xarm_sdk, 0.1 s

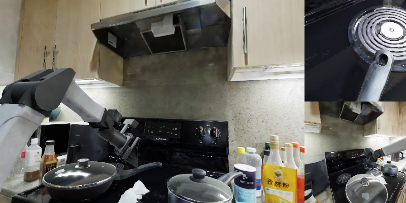R 513 -108 108, 56 -59 -58, -72 -70 1, 65. Camera -135 -333 317, 97 22 8, 22 -98 3
arm.set_servo_cartesian([513.4, -107.8, 108.0, 179.4, -54.5, -45.5])
arm.set_gripper_position(745)

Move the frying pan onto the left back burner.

arm.set_servo_cartesian([524.5, -108.0, 77.7, 178.7, -53.9, -43.7])
arm.set_gripper_position(743)
